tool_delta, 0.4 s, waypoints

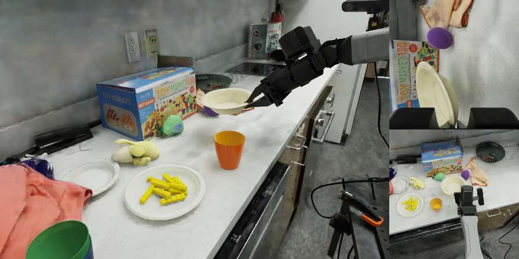R 136 250 638, -56 60 56, 53 79 -31, 8. Camera 373, -2 45 89, 100 4 0

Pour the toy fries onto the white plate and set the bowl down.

R502559531501491503497
